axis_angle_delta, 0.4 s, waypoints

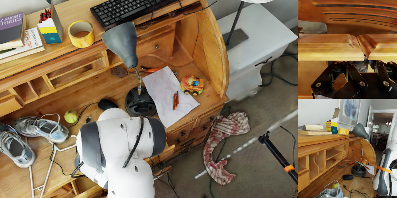R 378 -49 48, 7 1 -100, -16 99 0, 50. Camera 32 -61 1311, 46 -16 -87, -33 -94 0

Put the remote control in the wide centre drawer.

position: -0.3 -0.1 0.0; rotation: -0.58 -0.05 0.81 0.3; gripper: 1.0
